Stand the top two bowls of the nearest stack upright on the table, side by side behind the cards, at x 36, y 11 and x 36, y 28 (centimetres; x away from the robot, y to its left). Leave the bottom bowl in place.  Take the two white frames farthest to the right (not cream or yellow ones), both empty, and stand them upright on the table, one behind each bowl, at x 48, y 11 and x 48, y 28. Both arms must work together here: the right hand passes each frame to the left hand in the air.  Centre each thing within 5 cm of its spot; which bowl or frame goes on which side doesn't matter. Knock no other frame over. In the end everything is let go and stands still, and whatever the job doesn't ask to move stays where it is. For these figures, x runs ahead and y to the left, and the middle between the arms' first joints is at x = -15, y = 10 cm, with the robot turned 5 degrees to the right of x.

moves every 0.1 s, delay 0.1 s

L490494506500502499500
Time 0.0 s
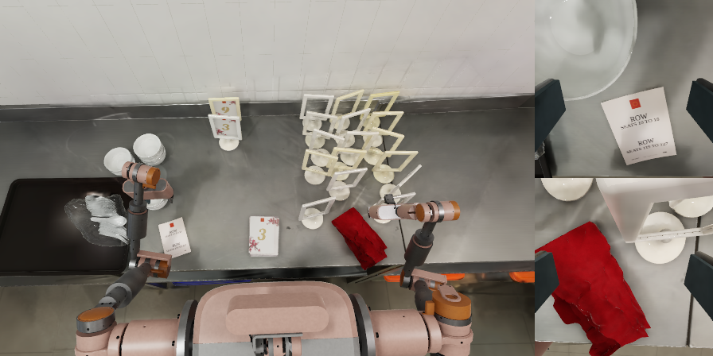C567 R605780336497595531600501506078e622780276 L402791350500600503600500504078e398771289

L479486513500503498500
L465487520498508495481
L457491525497514492481
L453494526497515491478
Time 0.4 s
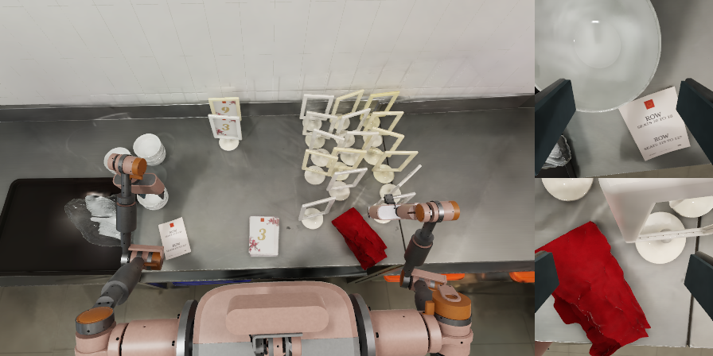C567 R605780336497595531600501506078e622780276 L391788357509600499599491488061e389765294

L454497525497515490482
L465504519498511493487
L476510513498507495491
L488507506499503497500
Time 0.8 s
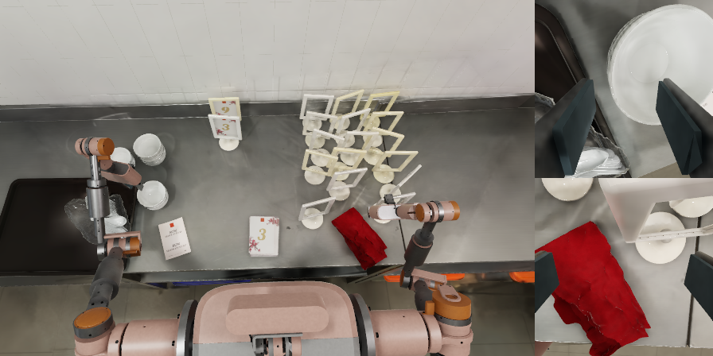C567 R605780336497595531600501506078e622780276 L378789364519598494594480471037e377756298

L495500502
L497498501
L498498501
L498498501
L498498502
L498499501
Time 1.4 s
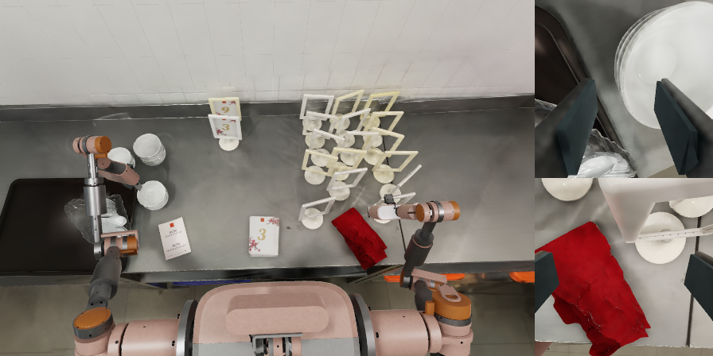C567 R605780336497595531600501506078e622780276 L377791365520598493593479470036e376755298

hold
hold
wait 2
L502511500500500500495
L504522499500500500495
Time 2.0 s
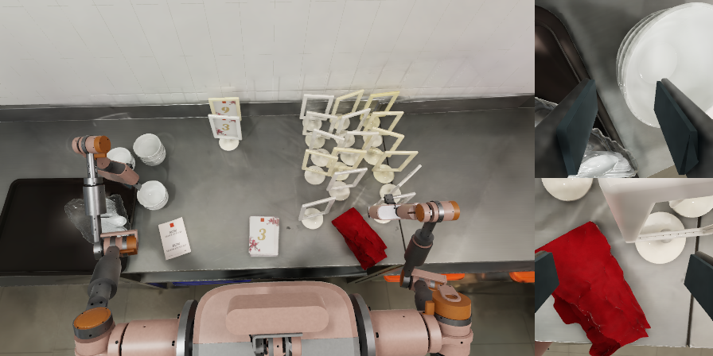C567 R605780336497595531600501506078e622780276 L376791365520598494593479470033e376755298

L504522498
L504518498
L502510498500500500468
L500503499500500500468
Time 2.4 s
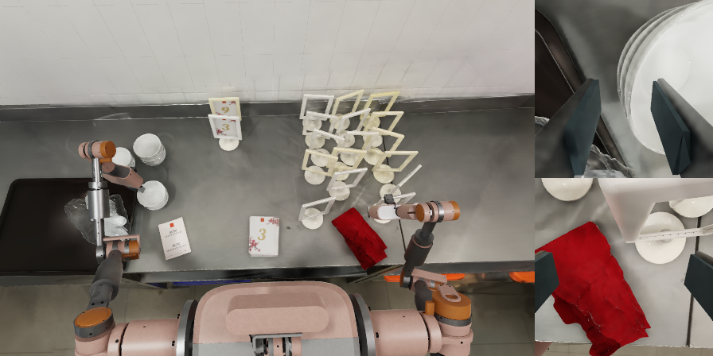C567 R605780336497595531600501506078e622780276 L377798365520598494593479470021e376758296

L500500500500501500489
L500500500500500500495
L500500500500500501495
L500500500500500500495
L500491501
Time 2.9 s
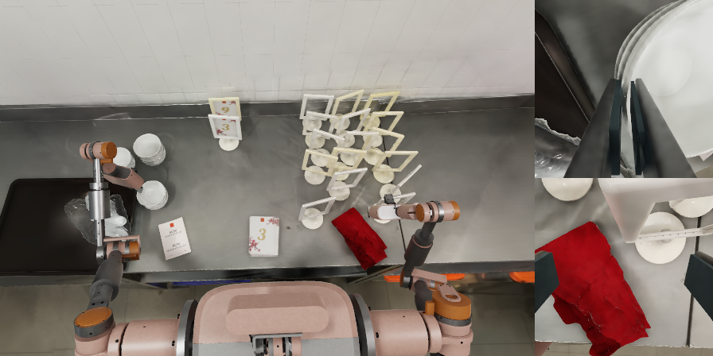C567 R605780336497595531600501506078e622780276 L378799364520598493593479470005e376758296

L501481502
L501473503
L502469504
L502472504
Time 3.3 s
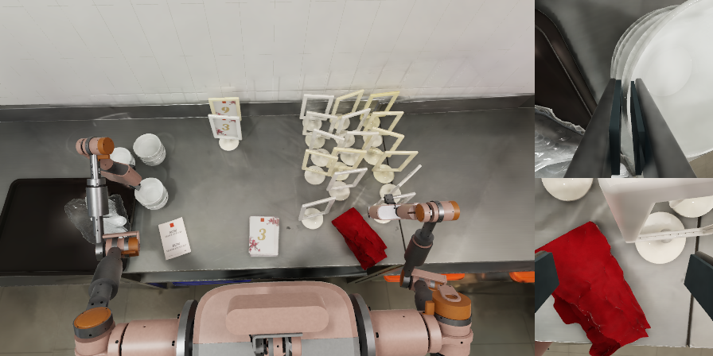C567 R605780336497595531600501506078e622780276 L378790365520598493593479470005e376755299

L501476503
L501486502
L501495501
hold
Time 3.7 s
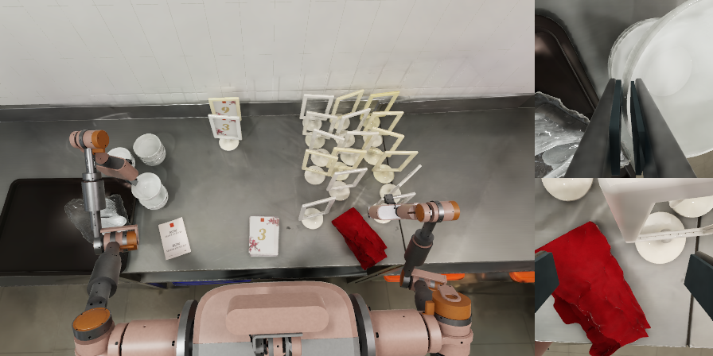C567 R605780336497595531600501506078e622780276 L378783366520598493593479470005e377752302

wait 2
L517502500
L534503500
L552505500
L562506499
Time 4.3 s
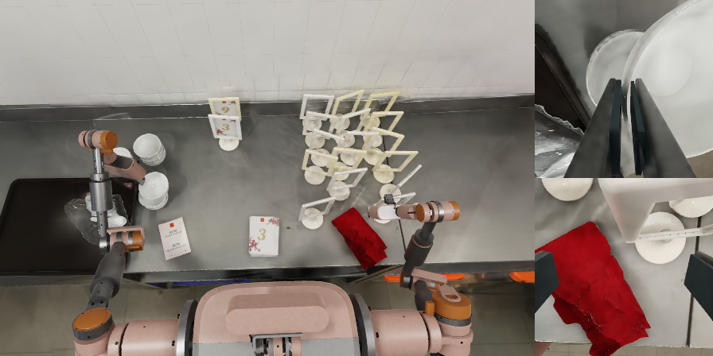C567 R605780336497595531600501506078e622780276 L388784367520598494593479471005e382754303

L567506499
L568506499
L568506499
L568506499
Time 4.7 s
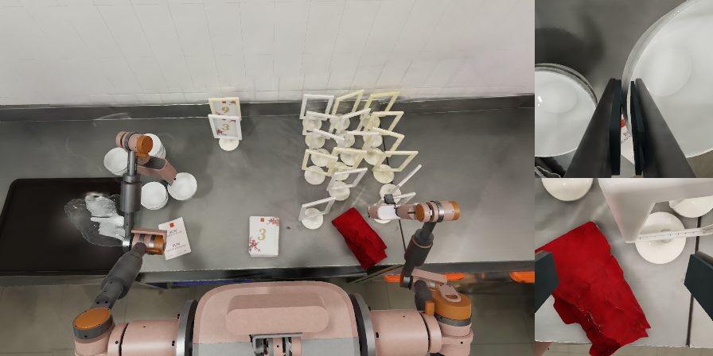C567 R605780336497595531600501506078e622780276 L415786367520598493593479471005e398758304

L568505499
L567505499e528498503
L567506499e523496504
L566506498
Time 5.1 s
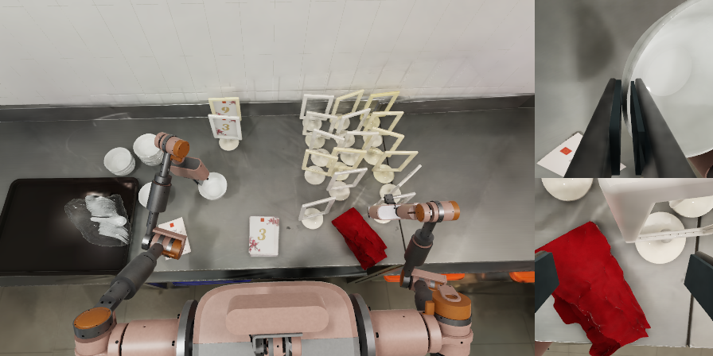C567 R605780336497595531600501506078e622780276 L446789368520598494593479471005e414759305

L566510498
L566513499e523491505
L554526499e510494504
L541537499
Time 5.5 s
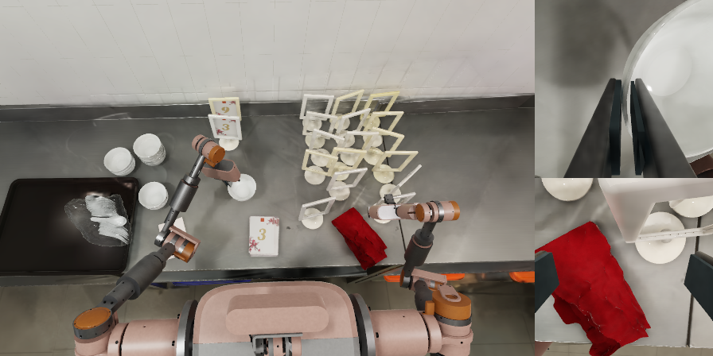C567 R605780336497595531600501506078e622780276 L470794368521598494593478470005e423757306

L523533498
L509524498e491500502
L502513499e488498505
L498504500
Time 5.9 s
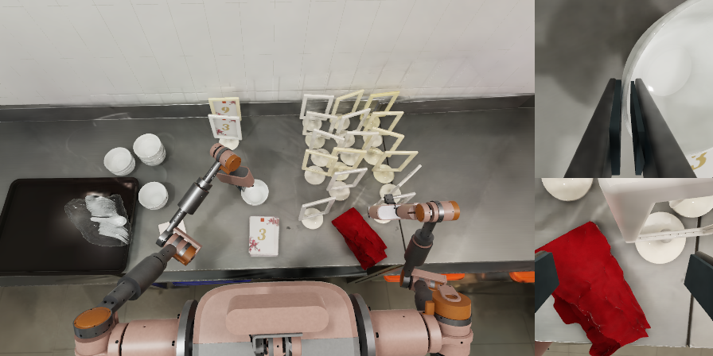C567 R605780336497595531600501506078e622780276 L479806368520598493593478470005e424758305

hold
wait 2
L500500500500500500527
L500499500500500500527
L500500500500500500512
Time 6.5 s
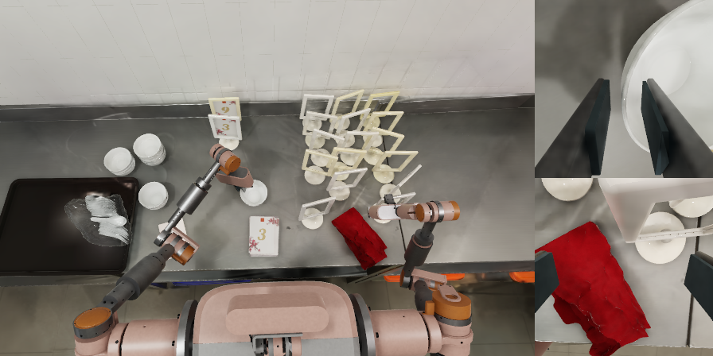C567 R605780336497595531600501506078e622780276 L478806368520598493593479470025e422757306

hold
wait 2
L498485500
L496471500
L481463501e478486514
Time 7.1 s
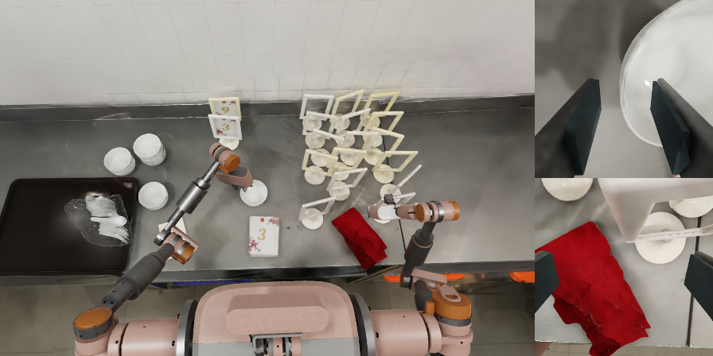C567 R605780336497595531600501506078e622780276 L478803367520598493593479470031e421756307

L466462501e465486515
L449477502
L442492501
L439499501
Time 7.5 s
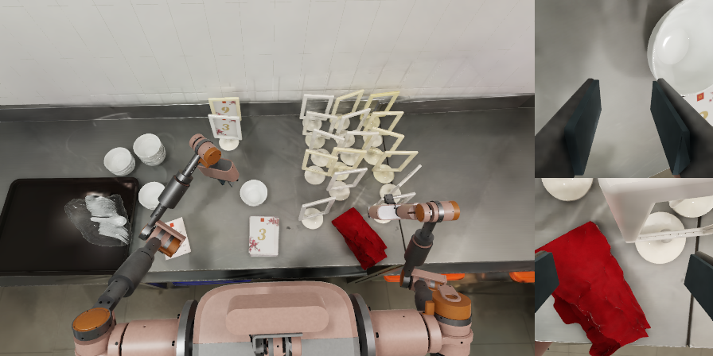C567 R605780336497595531600501506078e622780276 L463790367520598494593479469031e409753310

L439500501
L439501501
L439501500
L439500500
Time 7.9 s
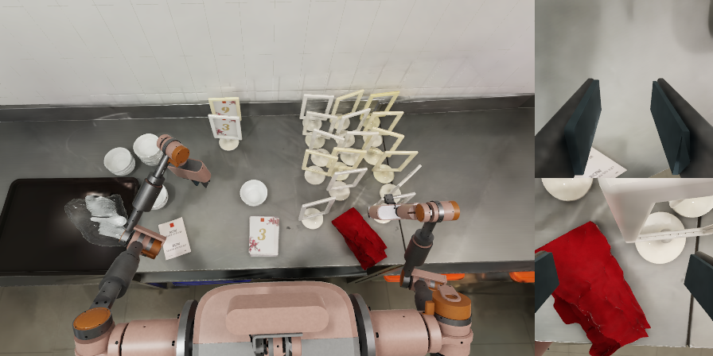C567 R605780336497595531600501506078e622780276 L438790367520598494593479469031e393755306

L439500500
L438500500
L438500500
L439500501
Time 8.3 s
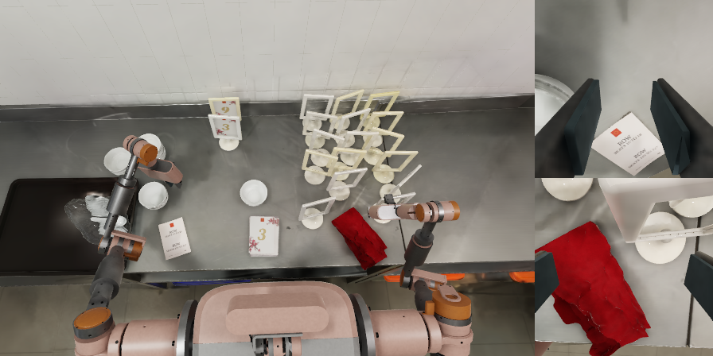C567 R605780336497595531600501506078e622780276 L412790366520598494593479469031e377754301

L439500501
L439500500
L439500500
L454507499
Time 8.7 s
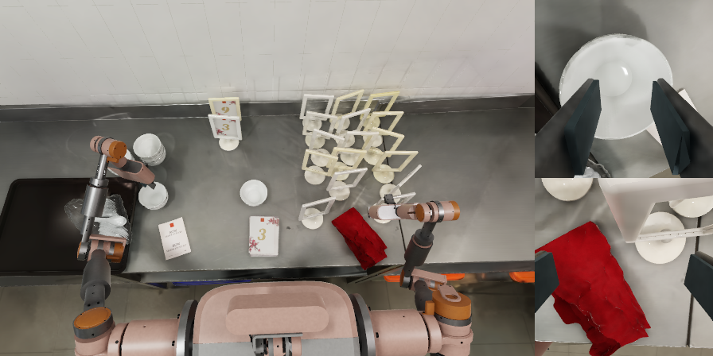C567 R605780336497595531600501506078e622780276 L384790365520598493593479469031e364750296

L468514499
L485510499
L496503499
hold
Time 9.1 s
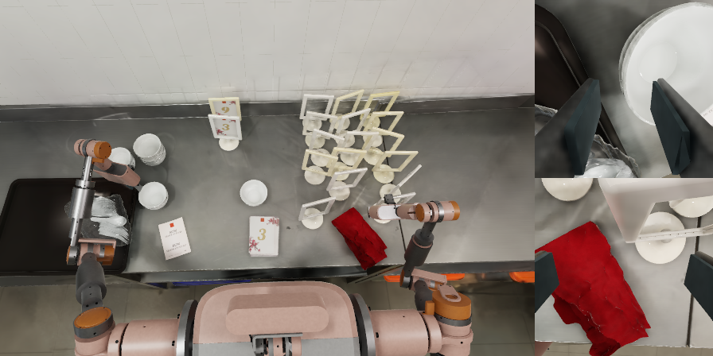C567 R605780336497595531600501506078e622780276 L376794365520598493593479470031e359749293

hold
L503511499
L505523499
L504523498
L504519497
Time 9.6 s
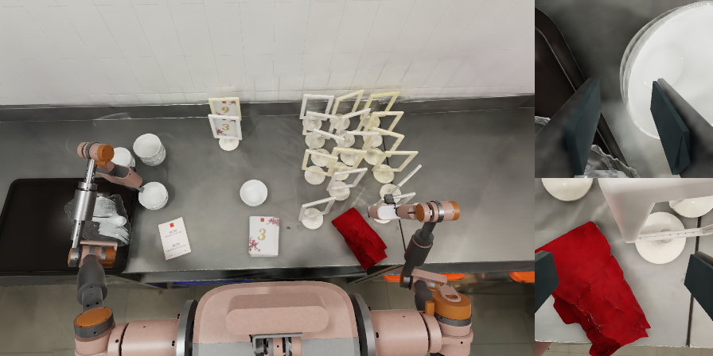C567 R605780336497595531600501506078e622780276 L377799365520598494593479470031e360750292

L502510499499500501468
L500503499499500500468
L500501499500500500489
L500500500500500500495
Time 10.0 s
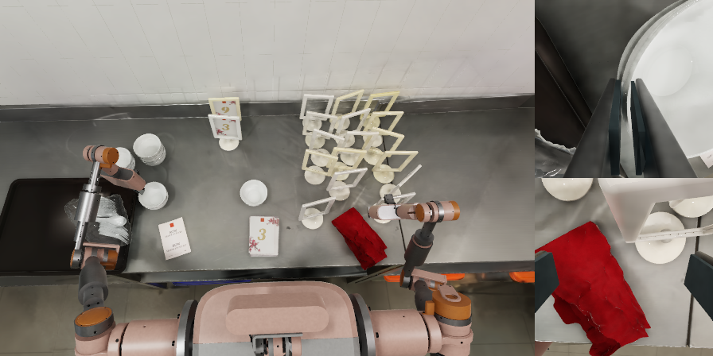C567 R605780336497595531600501506078e622780276 L378803364520598493593479470005e361752291

L500500500500501500495
L500500500500500500495
L500491501
L501481502
L502473503
L502469504
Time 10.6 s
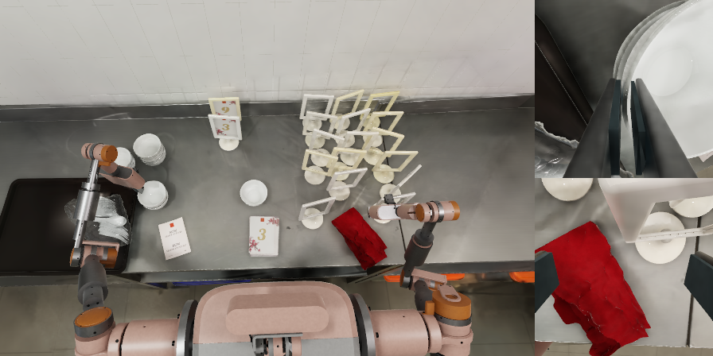C567 R605780336497595531600501506078e622780276 L378799364520598492593479470005e361750292

L501472504
L501475504
L501486502
L500496501
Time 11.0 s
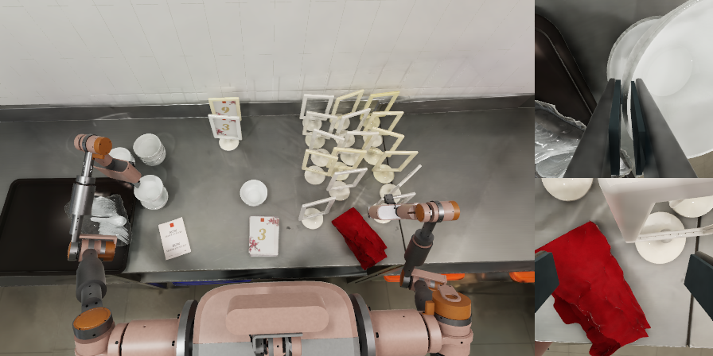C567 R605780336497595531600501506078e622780276 L379788366520598493593479470005e360746296

hold
hold
R514495499501495501495 L514501499
R527489497502491502495 L527502498
R543484495503488503489 L543503496
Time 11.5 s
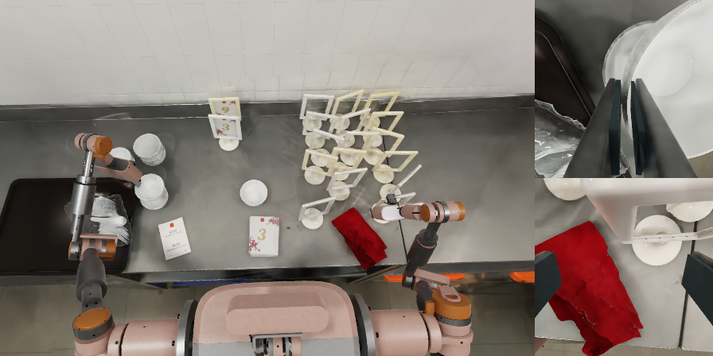C567 R610777336493594533599502514074e627779276 L383787366520598493593479471005e363748297

R553480494503484504490 L553504495
R550481497503482505491 L557505495
R543483499504481505493e543483489 L558505495
R531488502504481505495e535485490 L559505495
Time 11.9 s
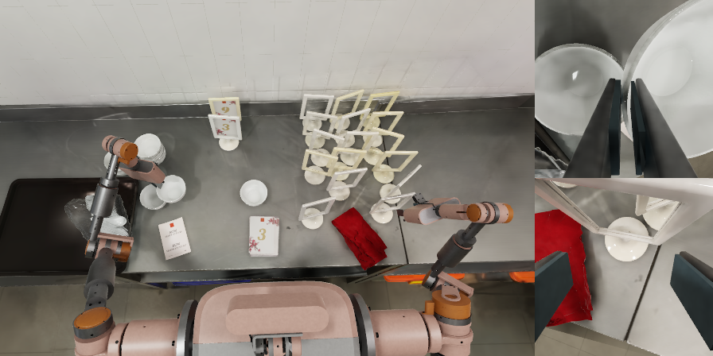C567 R628771335480592533592506539060e641775274 L403789365520598493594479471005e372753299

R522491505504480505500 L558505495
R515493507504479505500 L556511495
R512494507504479505500 L555517495e537514501
R509495508504479505500 L540527496e529516495
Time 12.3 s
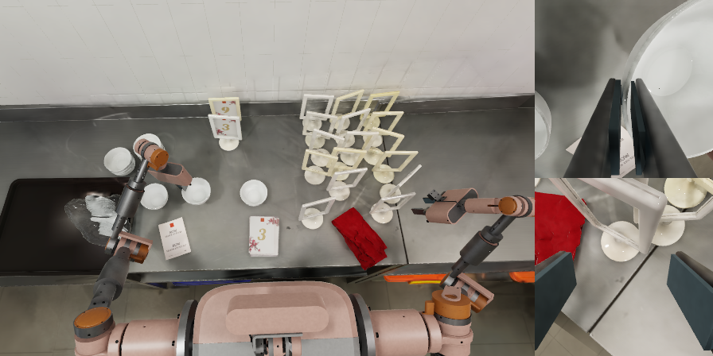C567 R636767337461588528571509570056e652768273 L429794363519598493593479471005e386758301

R507495509503480505500 L527536497
R505496509503480505500 L512531498
R504496509504479505500 L504521498
R504497509504479505495 L501510499
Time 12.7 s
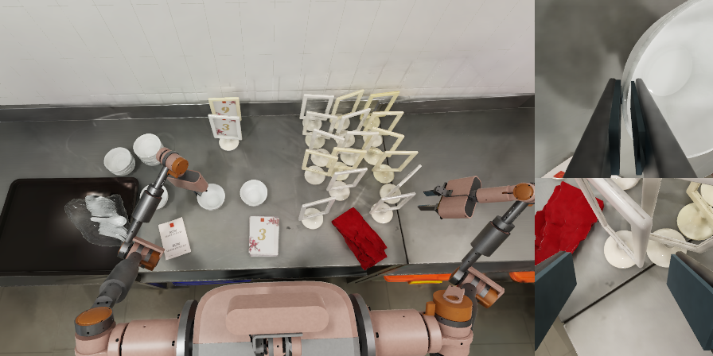C567 R638765341449584520548508587056e656764276 L436805363520598493593479470005e392763298

R503497510503479505495 L500502500
R502497510503479505500 L500500500
R501497510503479505500
R501497510503479504500
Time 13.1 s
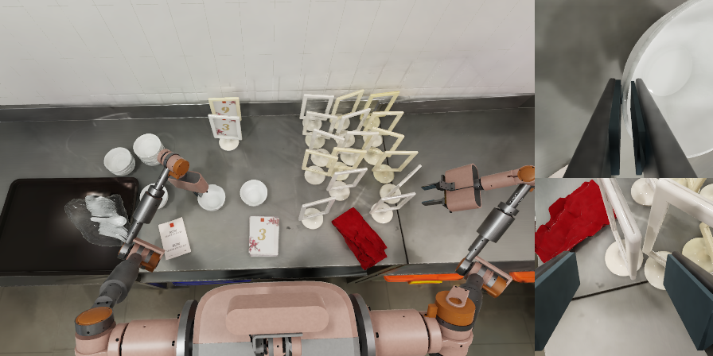C567 R639764345439579506516505599052e660757283 L436807362520598493593479471005e392764298

R501497510503479504500
R500497509502483504500
R500498507501487503500
R500499504501494501500
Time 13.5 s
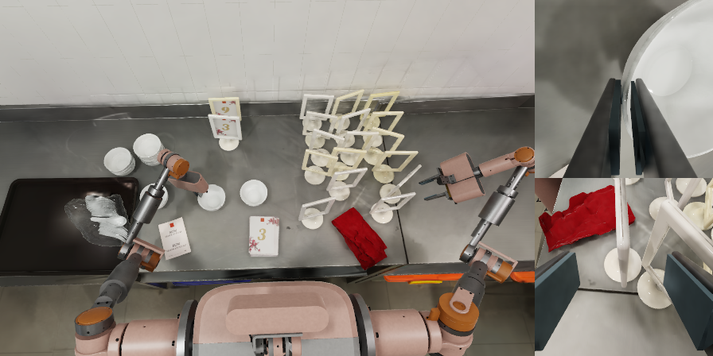C567 R639763348435575491486500599052e661750291 L436807362520598493593479471005e392764298

hold
hold
hold
hold
R495511499500500500493 L500500500500500500527
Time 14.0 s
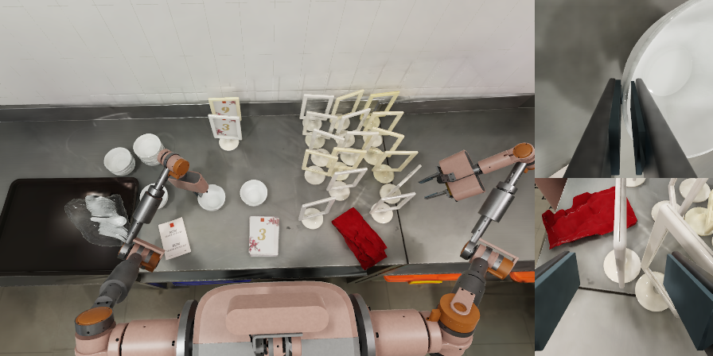C567 R639763349434575489484500599052e660749292 L436807362520598493593479471005e392764298

R490523497500500500493 L500500500500500500527
R486528496500500500490 L500500500500500500511
R484528496500501500492
R485522497500501500492
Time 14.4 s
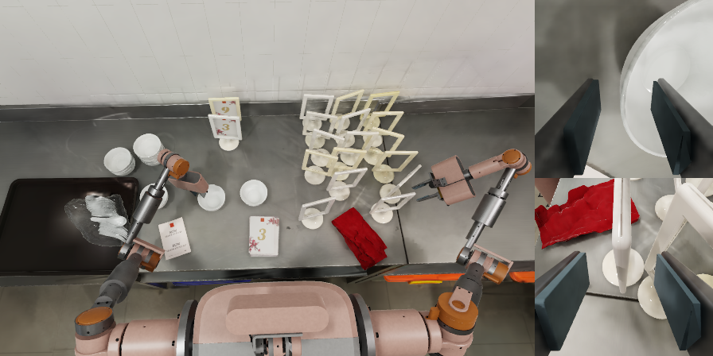C567 R635772348435575490484500599039e659754289 L436807362520598493593479471032e392764298

R486517498500500501493
R492509499500499501466
R498502499500500500467
R500500500500500500488
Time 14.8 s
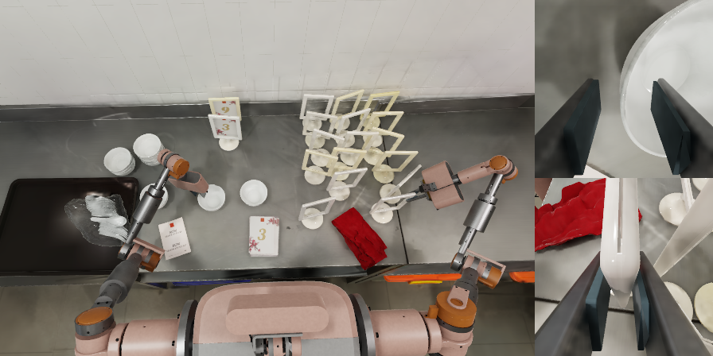C567 R631778347434574489484500599011e656759286 L436807362520598493593479471032e392764298

R500500500500500500490
R500500500500500500490
R500500500500500500490
R498490493
R496480485
R497474486
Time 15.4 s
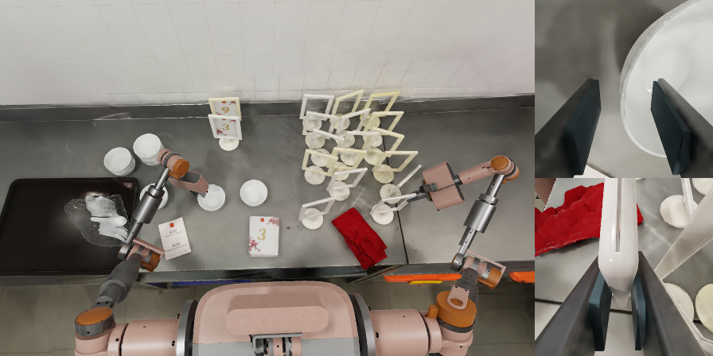C567 R630775345434574489485500599010e656759286 L436807362520598493593479471032e392764298

R498471490
R499483495
R499495500
hold
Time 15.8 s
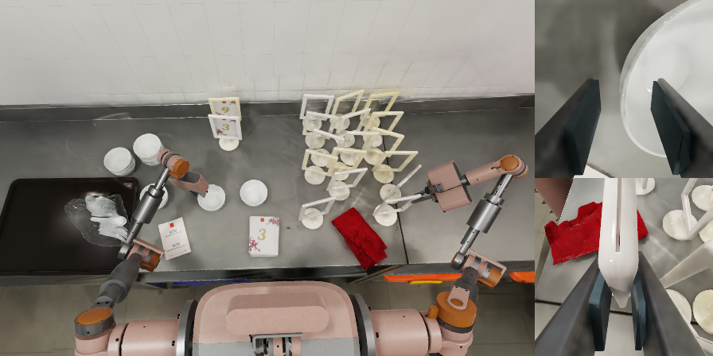C567 R629767341434575490484500599010e656758287 L436807362520598493593479471032e392764298

hold
R492488501500502500490 L507485501504502498500
R484475503500504501490 L513470502508504497500
R474461506501506503490 L518460503511506496500
R468452508501507503490 L521455504513506495500
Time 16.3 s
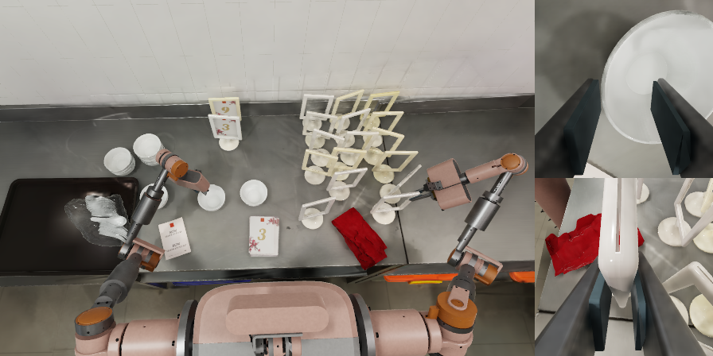C567 R625760342433574492490501599010e653757290 L440798363523597500591479465032e392763298

R466448509502507503490e484488529 L522453505514506494506
R465448509502507503490e486485528 L522453504513507495506
R464450509503507502490 L521452504513507495500
R462452509502508502490 L521452504513506494500
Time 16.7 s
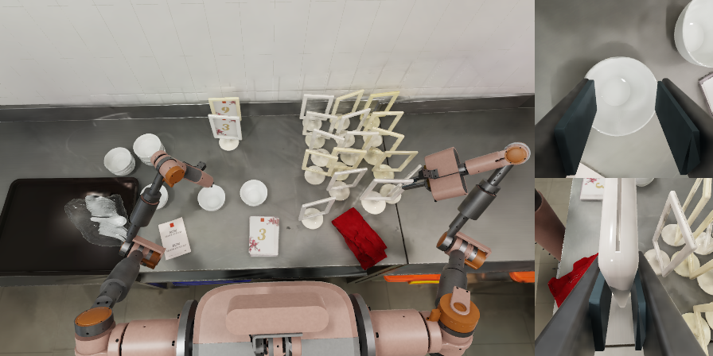C567 R610739345429571501503501600010e645753302 L449779366530594516586480453037e394761300

R457455510502510503490 L522453504513506494505
R453459511502510503490e478484524 L522452504514507495505
R449466512502511502490e478487520 L522452504514507495500e513490511
R446473512502512500490 L522452504513506495500e513489511
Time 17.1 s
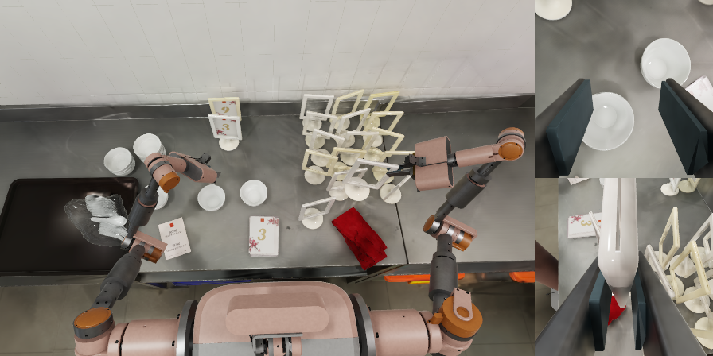C567 R592721349428568513520502598010e634746313 L458759368539587531579485441042e396758305

R442480512502513500490 L522452504513506494505
R440485512502513500490 L522452504513506494505
R440492512501514500490 L522453505513506495500
R439496513501514500490 L524453506513506495500
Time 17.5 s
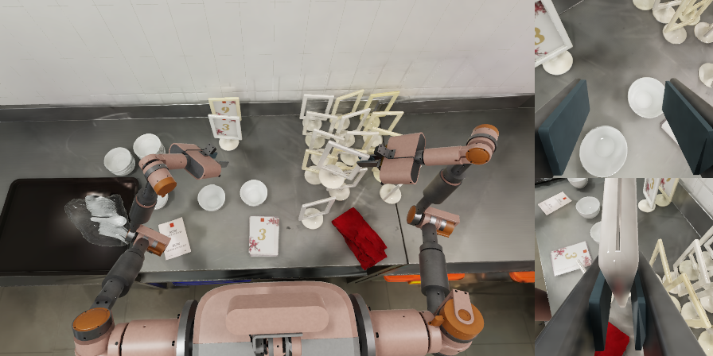C567 R568713354432567529540501592010e620743320 L467739370549576543573492432046e400753310

R439499512501514499490 L525454506513506495500
R439500512501514499490 L526455507513507495500e501482512
R438500512501514499490 L528456508513507494500e499481512
R438500512501514499490e448495502 L528457509513506495500
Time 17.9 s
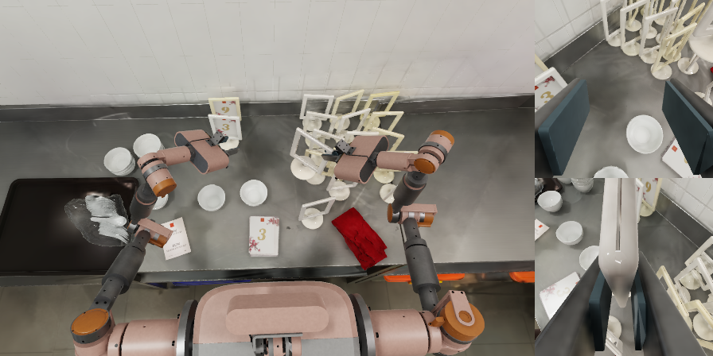C567 R543713359441567544560501580010e603742322 L478719373559562551565501424046e403746315

R439500511501513499490e447494500 L525462508512505496500
R439499510501513500490 L523467507510505496500
R449500509501511500490 L513482504505503497500e493489505
R459500507500509499490 L504496501e486492503
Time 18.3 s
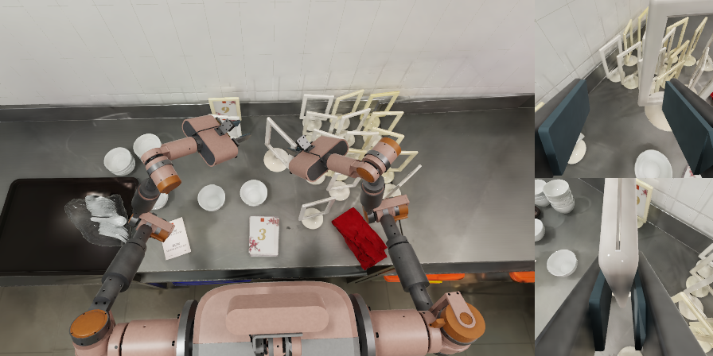C567 R516712364452567557577500564010e583739322 L488703376567549556559510420046e405740318

R478500503500505499490
R493500499
hold
hold
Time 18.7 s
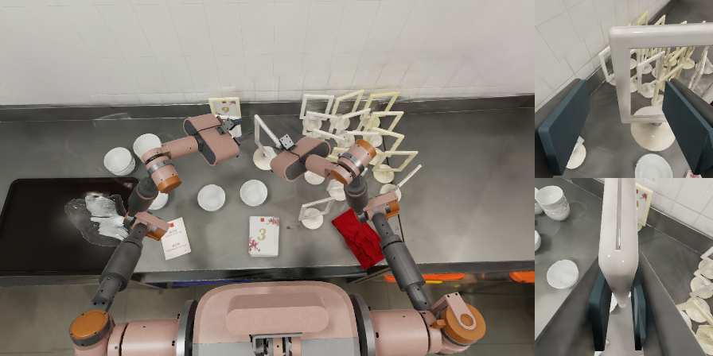C567 R510712365455567559580500560010e578737322 L488704377567550556559510420046e403739319

hold
L507506507499500499500
L514512514498500499500
L518515517498500499500
L519516517498500499500e501499501
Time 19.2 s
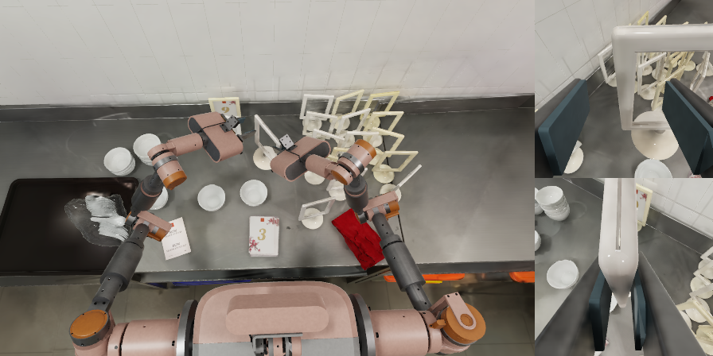C567 R510712365455567559580500560010e578737322 L491707381567550555560508420046e404740318

L517514514498500499491e496496502
L513512511499499500491
L507506506500499500469
L502502501500500500470
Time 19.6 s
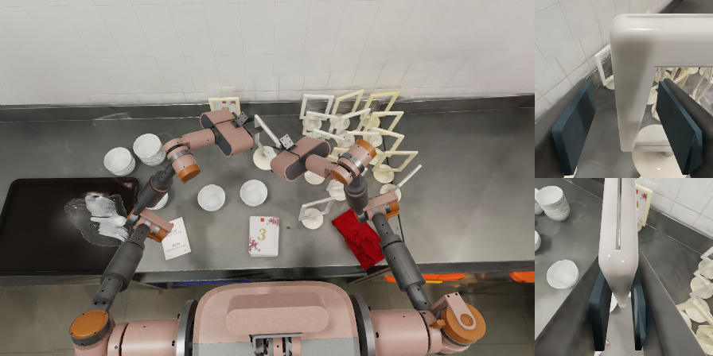C567 R510712365455567559580499560010e578737322 L498712386567550555560506420029e405740318

L500500500500501500490
L500500500500500500493
L500500500500500500493
L500500500500500500493
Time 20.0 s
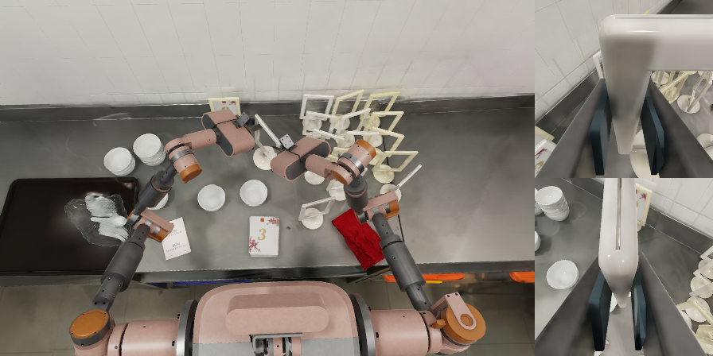C567 R511712365456567559580500560010e578737322 L498712386568550554560506420016e405740319

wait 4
R500500500500500500534
R500500500500500500534
R500500500500500500519
hold
hold
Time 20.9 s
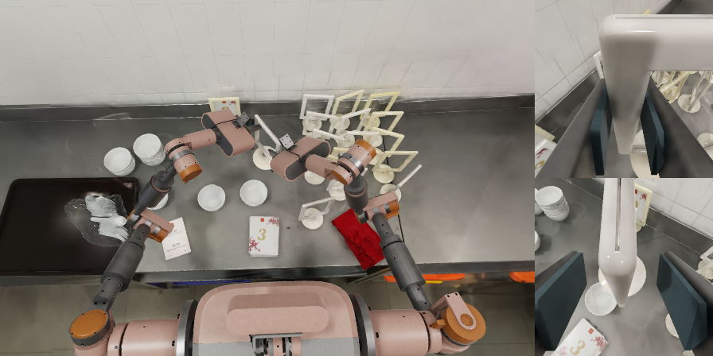C567 R510712365456567559580499560043e578737322 L498712386567550554560506420016e405740318

hold
R509493490
R519486479500501500500
R537498480501510501500 L491509505500494500490
R551513485501518500500 L482517510500489499490e486511493
R556525491500521499500 L473528513499483499490e484520487
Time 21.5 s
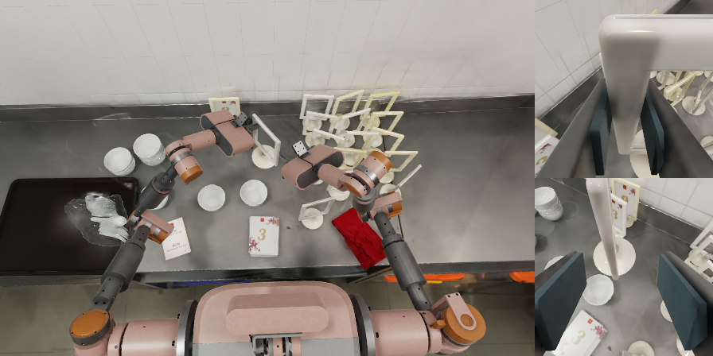C567 R522711358461567564585500552043e580737322 L496714388564549558565505424016e404742317

R556530495500523500500 L466536516499479499490
R556532497500523500500 L468542515499478498490
R556533497500523499500 L470545514498478498490
R556533499500524499506e525527484 L475551511498478498490
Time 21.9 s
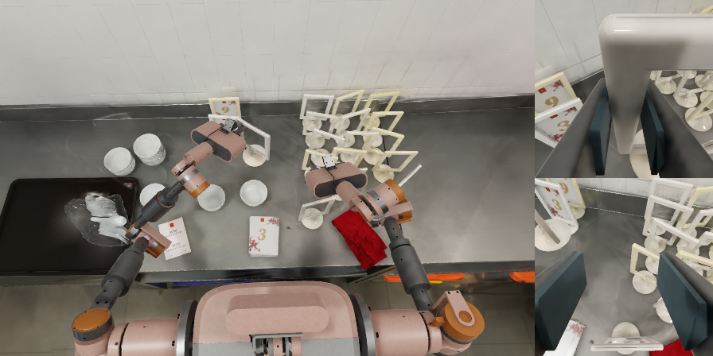C567 R549725357488567573599501516043e592747319 L480731395541549577588501452016e402755308

R555533501500524499506e524528481 L479553509499478498490
R555534500500524500500 L487559505498480499490e511529472
R556534499500524499500 L493562502498481499490e513525474
R556533496500523499500 L496561501499484500490
